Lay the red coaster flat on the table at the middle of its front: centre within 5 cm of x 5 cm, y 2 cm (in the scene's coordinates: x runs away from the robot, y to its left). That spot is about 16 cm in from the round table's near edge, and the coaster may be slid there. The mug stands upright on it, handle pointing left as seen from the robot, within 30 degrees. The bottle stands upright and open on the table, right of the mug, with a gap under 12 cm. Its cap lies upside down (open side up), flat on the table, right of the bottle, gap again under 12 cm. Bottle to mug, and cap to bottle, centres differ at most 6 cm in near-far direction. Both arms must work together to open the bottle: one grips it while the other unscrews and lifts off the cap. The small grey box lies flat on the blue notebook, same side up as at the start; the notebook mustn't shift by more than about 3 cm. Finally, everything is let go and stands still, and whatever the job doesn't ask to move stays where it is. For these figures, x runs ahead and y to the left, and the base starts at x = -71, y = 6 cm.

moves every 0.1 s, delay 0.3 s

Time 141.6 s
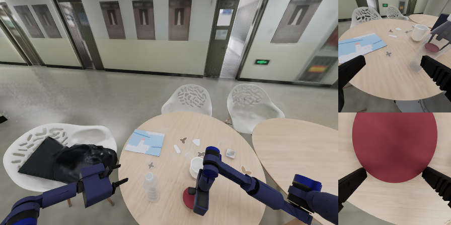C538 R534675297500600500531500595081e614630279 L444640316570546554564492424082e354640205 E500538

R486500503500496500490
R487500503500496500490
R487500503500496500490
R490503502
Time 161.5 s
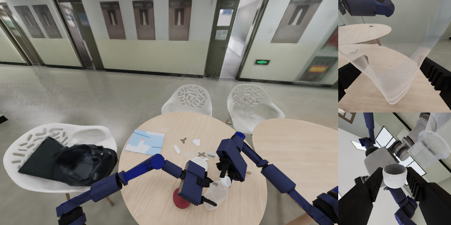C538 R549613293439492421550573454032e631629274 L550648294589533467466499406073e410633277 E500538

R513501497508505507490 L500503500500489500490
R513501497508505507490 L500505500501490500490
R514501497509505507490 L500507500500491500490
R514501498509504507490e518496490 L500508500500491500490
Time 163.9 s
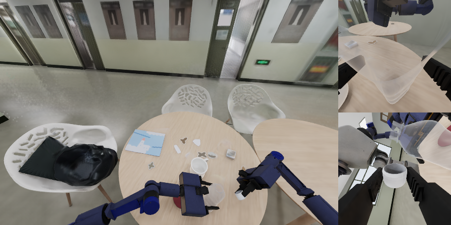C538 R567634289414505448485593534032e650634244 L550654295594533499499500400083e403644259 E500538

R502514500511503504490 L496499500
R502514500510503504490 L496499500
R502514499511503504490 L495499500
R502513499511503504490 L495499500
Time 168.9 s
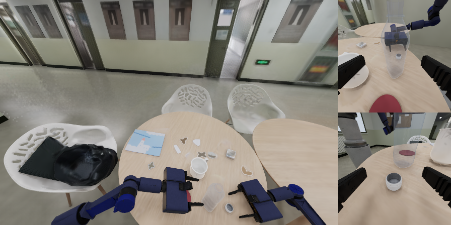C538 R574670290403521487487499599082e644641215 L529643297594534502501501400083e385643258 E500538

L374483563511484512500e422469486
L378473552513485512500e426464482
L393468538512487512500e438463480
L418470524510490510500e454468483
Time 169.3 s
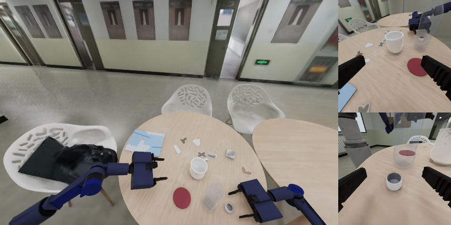C538 R574670290403521487487499599082e644641215 L494643321588542521518511402083e363638256 E500538

L451480512506494506500e473480488
L481492504502497503500e490492495
L497498501
L500500500
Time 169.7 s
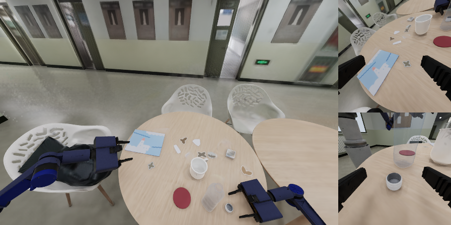C538 R574670290403521487486499599082e644641215 L447629339573550546533533412083e336623248 E500538

hold
hold
R509502517499503496500e503499508
R532506559497512487500e510496530
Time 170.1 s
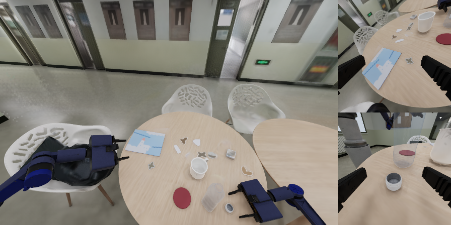C538 R574670290403521487487499599082e644641216 L445628339572551548534534412083e334622247 E500538

R561502606496523479500e517490552
R580488627497529478500e520483562
R581474616499529482500e519479556
R558475576501521489500e513484536
R524488530501508496500e505493514
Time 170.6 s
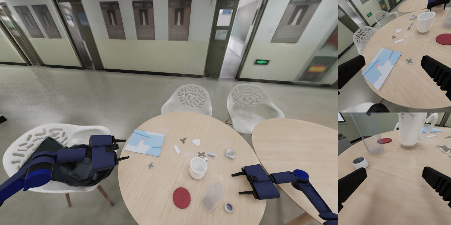C538 R592671321409541507510506599082e648639228 L445628339572551548534534412083e334622247 E500538

R504498505
hold
hold
hold
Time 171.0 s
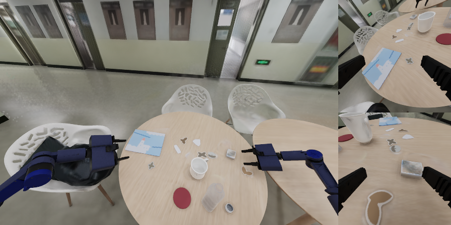C538 R612663347420553528535503594082e653633242 L445628339572551548534534412083e334622247 E500538

R496505512500504499500e494503504
R486514537500511496500e482509513
R477516554501515495500e473511520
R481510543501512496500e478508517
R490503520501505498500e490503508
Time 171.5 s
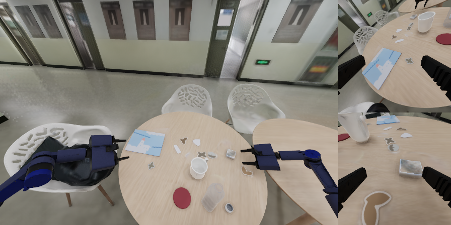C538 R611666351422554532539503592082e651634243 L445628339572551548534534412083e334622247 E500538

R498500504
hold
hold
hold
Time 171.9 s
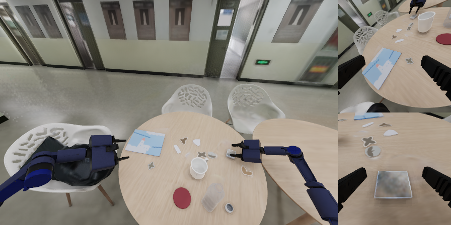C538 R604670365430558542551500586082e644637249 L444628339572551548534534412083e334622247 E500538

hold
R500505497
R500510495
R499512496
R498511498
R498511500
R498510501
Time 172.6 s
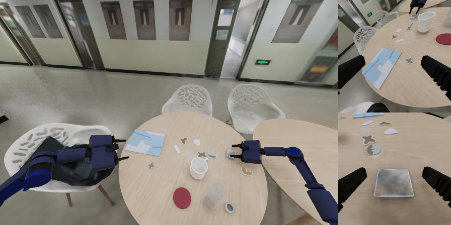C538 R604671364430558542551499586082e644637248 L445628339572551548534534412083e334622247 E500538

R499507501
R499506501
R499507501
R499504500500501500460
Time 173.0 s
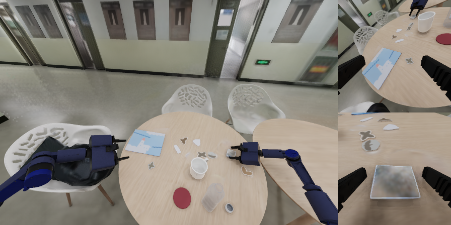C538 R603676364430557542551500586082e643638247 L445628339572551548534534412083e334622247 E500538

R499501500500501500460
R500500500500500500460
R500500500500500500460
R500500500500500500460
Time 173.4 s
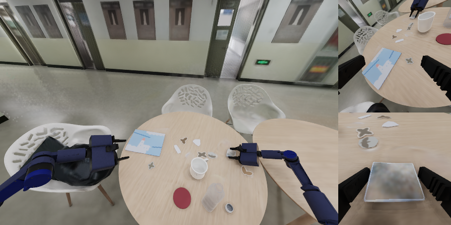C538 R603678364430557543552500586066e642639247 L445628339572551548534534412083e334622247 E500538

R500500500500500500460
R500498500
R501495500
R500490500
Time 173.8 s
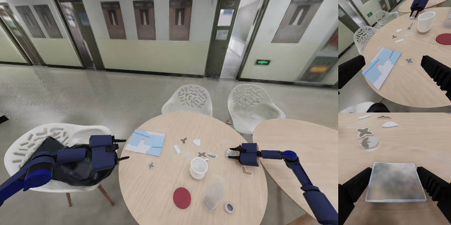C538 R603678364430557543552500585063e642639247 L445628339572551548534534412083e334622247 E500538

R500486500
R500486500
R500486500
R500492500
R500498500
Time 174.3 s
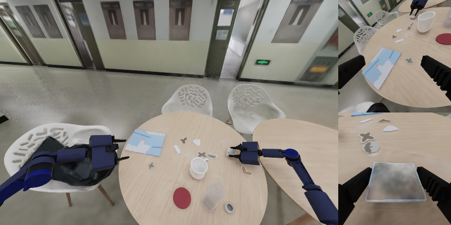C538 R603674364430557543552500585063e643638247 L445628339572551548534534412083e334622247 E500538

hold
hold
R492502503498501501490e497500504
R468505513495502503490e487502513
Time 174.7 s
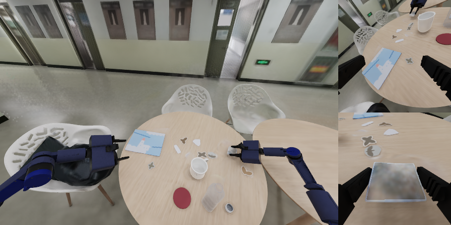C538 R603671364430557543552500586063e644638247 L445628339572551548534534412083e334622247 E500538

R438508523493503505490e476503525
R413505529492504505490e467501532
R398499529492503504490e462498538
R391490526494502503490e460494540
R401485519496501502490e465491536
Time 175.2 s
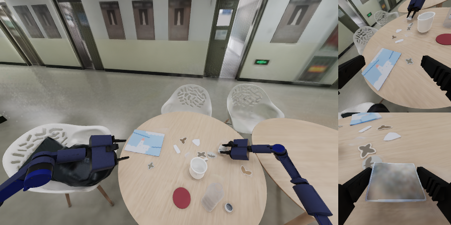C538 R585673371429558541556510583062e637638255 L445628339572551548534534412083e334622247 E500538

R418483512e471490530
R450487506e482493518
R481495502e493497507
R497499501
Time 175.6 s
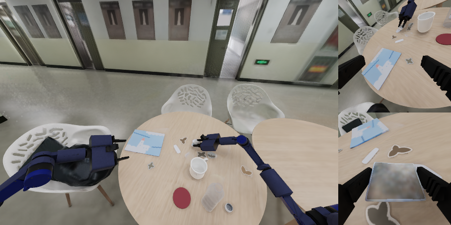C538 R542669381428558538557520580062e622636270 L444628339572551548534534412083e334622247 E500538

hold
hold
hold
R490502501e495499503
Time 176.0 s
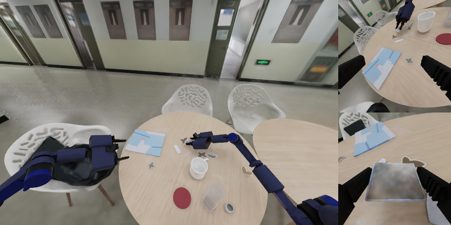C538 R533667381428558538557519580062e617634274 L445628339572551548534534412083e334622247 E500538

R464505503e483496510
R433508504e468491519
R410507502503498498490e456486526
R397502498506496497490e449480529
R398498494508495496490e448475528
R410494491510495495490e452474523
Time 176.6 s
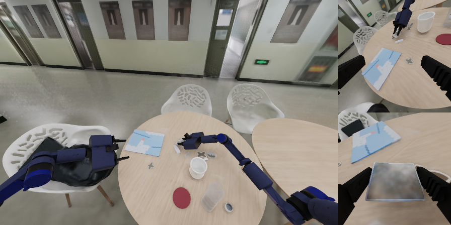C538 R514670383428558538558518580062e609632279 L445628339572551548534534412083e334622247 E500538

R432492492511495495490e463478517
R459493494507497497490e477486509
R484496498503499499490e491494504
R497499499
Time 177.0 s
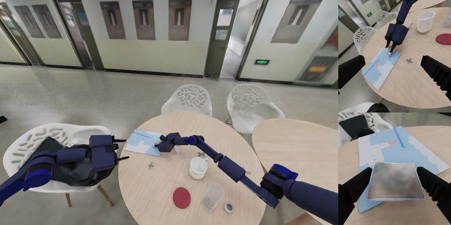C538 R475670381430558541553505585062e590623289 L444628339572551548534534412083e334622247 E500538

hold
hold
hold
hold
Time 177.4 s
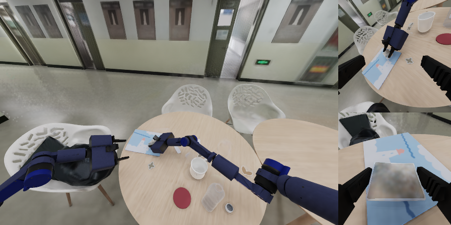C538 R468669380430557543552500585062e585620291 L445628339572551548534534412083e334622247 E500538

R500506500
R500512500
R500513500
R499508499
R500506500
R500507500
